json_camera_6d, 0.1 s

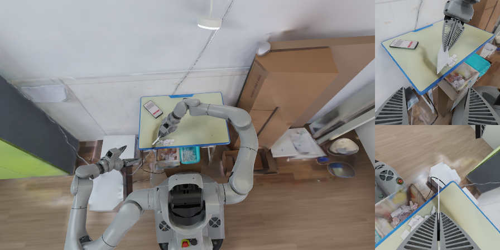R -183 75 1358, -49 55 68, -73 -68 3, 1. L -339 174 1250, 48 -20 85, 78 54 -31, 119. Camera 1327, -2 -47 -88
{"right": {"position": [-0.183, 0.075, 1.358], "rotation": [-0.477, 0.481, -0.736, -0.729, -0.684, 0.026], "gripper": 0.001}, "left": {"position": [-0.339, 0.174, 1.250], "rotation": [0.402, -0.815, -0.417, 0.781, 0.543, -0.309], "gripper": 0.119}}

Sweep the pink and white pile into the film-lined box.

{"right": {"position": [-0.164, 0.087, 1.352], "rotation": [-0.550, 0.444, -0.708, -0.671, -0.739, 0.057], "gripper": 0.000}, "left": {"position": [-0.339, 0.174, 1.250], "rotation": [0.402, -0.815, -0.418, 0.780, 0.544, -0.309], "gripper": 0.119}}
